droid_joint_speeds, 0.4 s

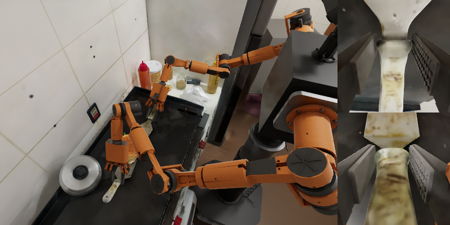R joints 149 -96 -103 -42 49 84 -67, 584 40 220, 10 68 -73, 99 -14 0, 34. L joints -140 -84 143 -64 -22 117 42, 570 415 235, -9 47 -88, -98 -18 0, 35. Camera 253 632 1072, 23 -60 -77, -94 -35 0

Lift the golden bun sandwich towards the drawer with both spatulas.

[-0.07, 0.08, 0.05, -0.05, 0.08, 0.01, -0.08, 1.00, 0.09, 0.18, -0.10, -0.24, -0.04, -0.01, 0.01, 1.00]
